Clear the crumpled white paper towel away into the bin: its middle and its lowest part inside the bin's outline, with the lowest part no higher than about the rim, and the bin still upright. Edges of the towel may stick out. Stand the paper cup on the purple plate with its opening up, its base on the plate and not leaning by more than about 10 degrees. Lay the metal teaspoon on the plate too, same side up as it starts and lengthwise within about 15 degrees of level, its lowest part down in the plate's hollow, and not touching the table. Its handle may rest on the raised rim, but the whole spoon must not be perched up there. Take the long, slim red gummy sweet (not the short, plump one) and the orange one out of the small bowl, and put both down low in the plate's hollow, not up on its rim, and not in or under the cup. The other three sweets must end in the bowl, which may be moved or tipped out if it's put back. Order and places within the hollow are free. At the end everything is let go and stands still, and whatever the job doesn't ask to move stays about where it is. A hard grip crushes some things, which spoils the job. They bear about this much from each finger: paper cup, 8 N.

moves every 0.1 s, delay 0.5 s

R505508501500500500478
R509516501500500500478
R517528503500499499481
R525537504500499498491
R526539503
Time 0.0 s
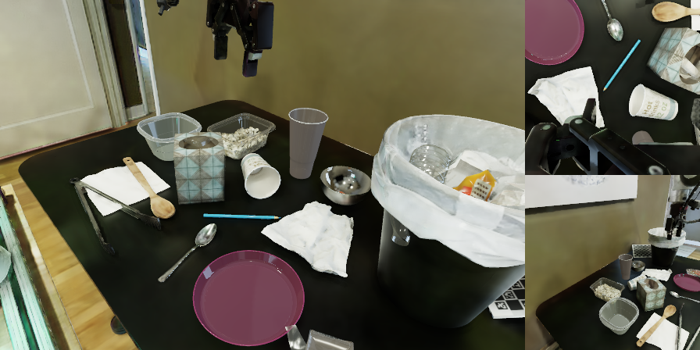C534 R491539384494600501444496583088e398433324

R528541503
R530542503
R533542504501497498500
R528529504501497499500
R529530506
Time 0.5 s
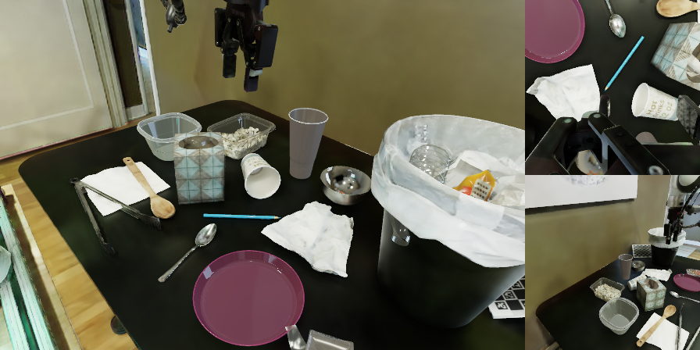C534 R494546385495600501444496583066e403433327

R530531507501498499500
R534535508502498498500
R528528507
R529531506
R531533507
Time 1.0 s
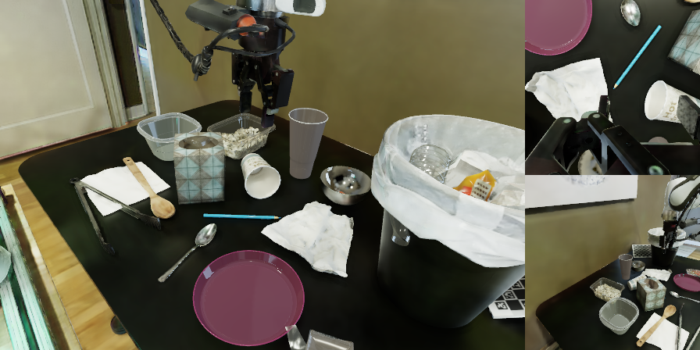C534 R500560385496600499444498582067e413435334

R534537507501498498500
R529529506
R529532507
R531534507501498499500
R534538508502498498500
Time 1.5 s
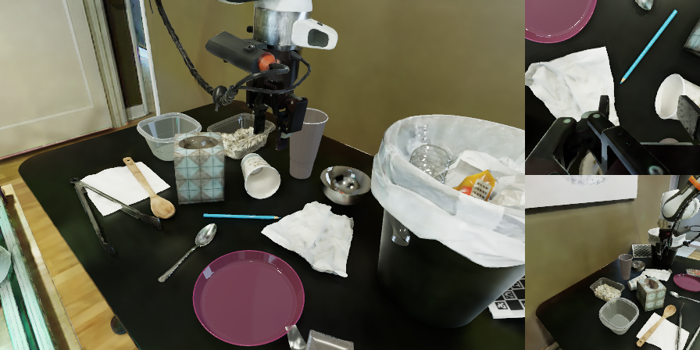C534 R508572387497600499443499582067e423440342

R529530506502498498500
R528533507502498499500
R528535508502498499500
R529536509502498499500
R527536509502498499500
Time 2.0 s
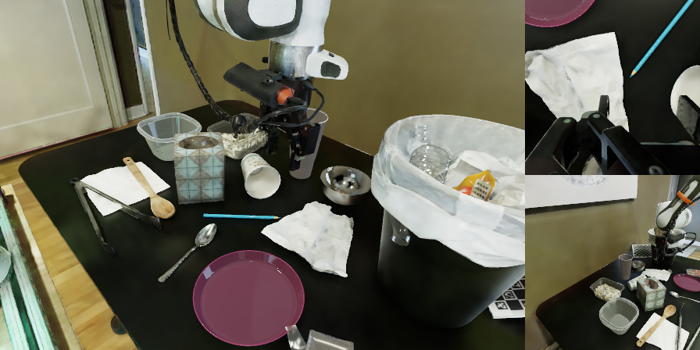C534 R515584388498600498442500582067e433446348

R524533508502498499500
R521528508502498499500
R518522508502498499500
R516516508503499499500
R514510508503499499500
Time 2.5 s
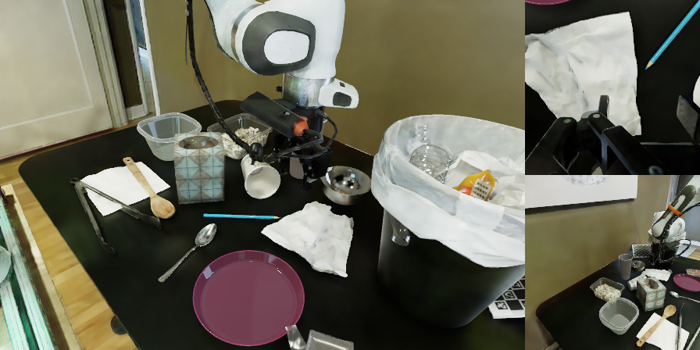C534 R521595388499600498441501581067e441453353

R513508507503499499500
R512507506503499499500
R511508506503499499500
R511510506503499499500
R511510506503498499500
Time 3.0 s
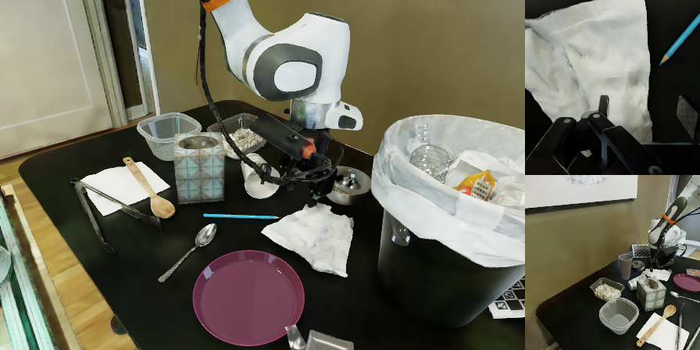C534 R526606389499600497441501581067e448461357

R510507506502498499500
R510504506502499499500
R509502506502499499500
R508500505503499499500
R507500505503499499500
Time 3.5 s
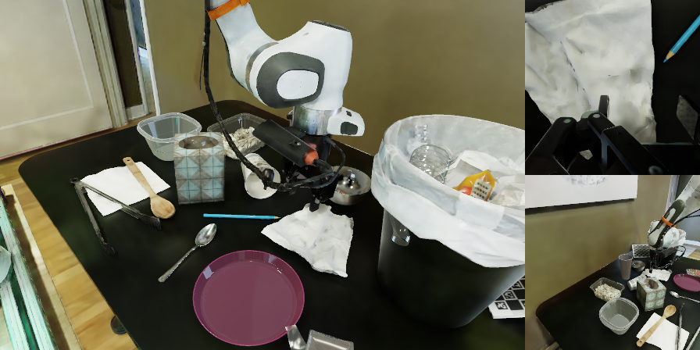C534 R527609389499600497441501581067e450463358

R507500505503499499500
R506500504
R505500502
R503501501
hold
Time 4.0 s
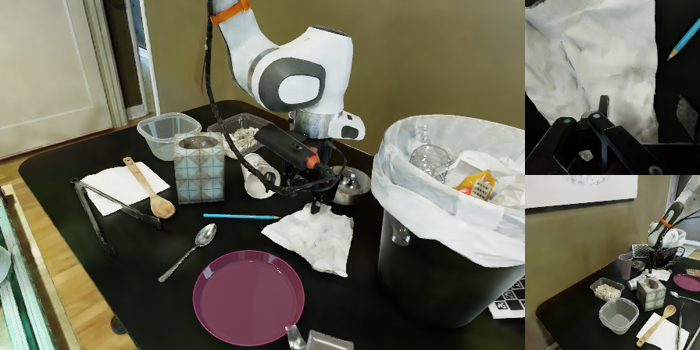C534 R528611390499600498441501581067e451465358

hold
hold
hold
hold
hold
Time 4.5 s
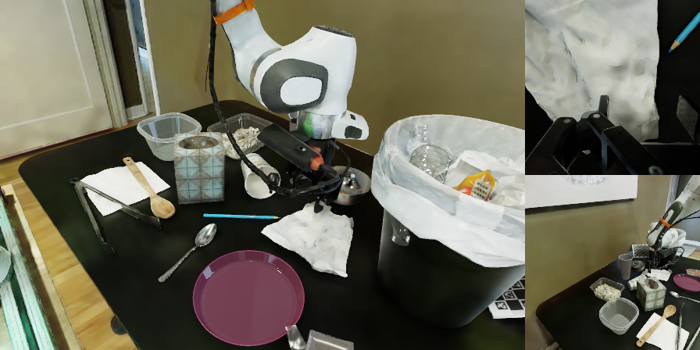C534 R530611391499600500440500580067e452465358

R498508500
R497516499
R497516499
R498519499
R499518499
R500517500
R501515500
R501513501
R501511501
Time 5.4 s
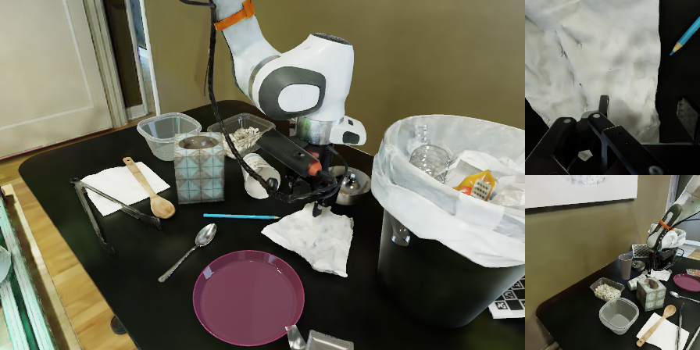C534 R529613391500600500440500580067e453467358

R501510501
R501510501
R501509500
R501506500
R501504500
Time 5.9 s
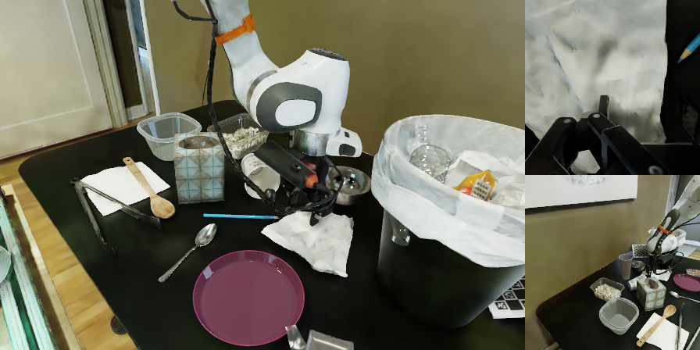C534 R529620390499600500440500580067e455470359

R501504500500500500460
R501504500500500500460
R500504500500500500460
R496506501499499501460
R494509499499499501460
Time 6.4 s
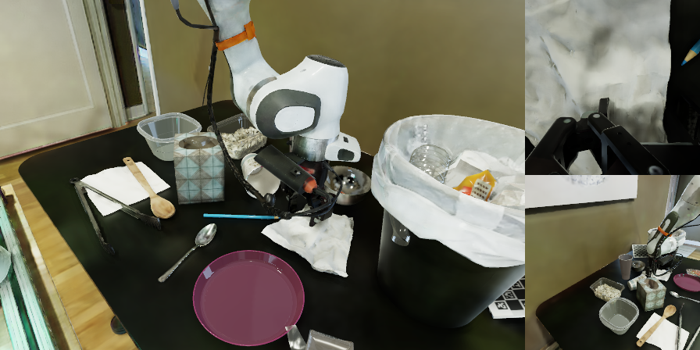C534 R529622390500600500440500580067e456472360

R494509495498500501465
R494510493498500501474
R495511491498500501483
R495511489498500501492
R496510490498500501492
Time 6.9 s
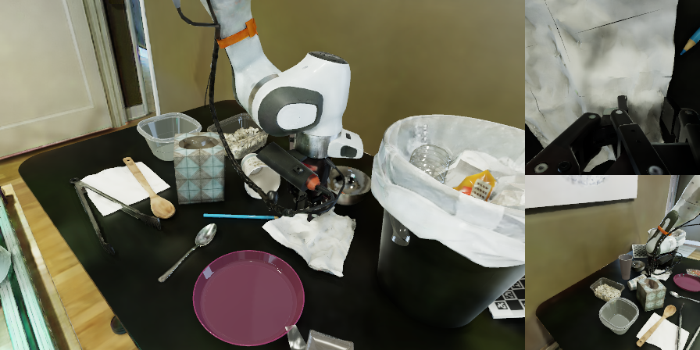C534 R530621392501600501440499580031e456472360

R496509490498500501492
R496508491
R496508491
R496508491
R496508491
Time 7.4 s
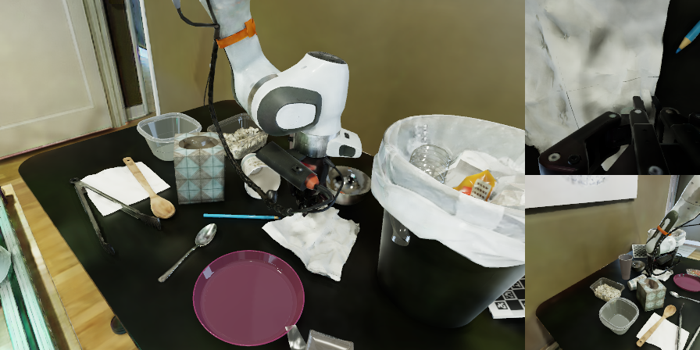C534 R530621393501600502440499580009e456472360

R496508491
R496508491
R496508491
R496508491
R496508491
R496508491
R496508491
R496508491
R497498491
R497489490
R499469489498501500492
R499449488
R498428489499501499492
R495413490
R489428492
R487427490498500500492
R486428489498501499492
R488422487498502498492
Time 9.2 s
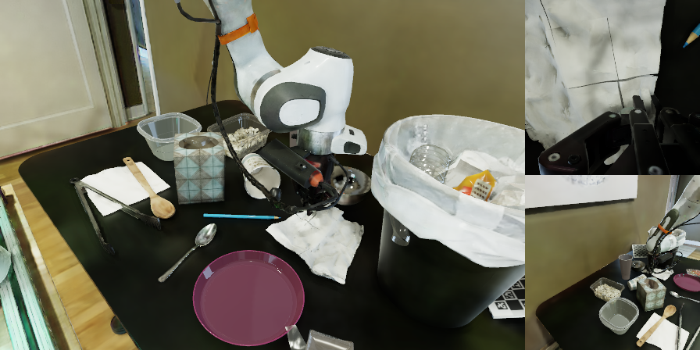C534 R533617391502600502441500581009e455469359

R489415487498503497492
R489411486498504497492
R489411486499505496492
R489412486499506495492
R489414485499507494492
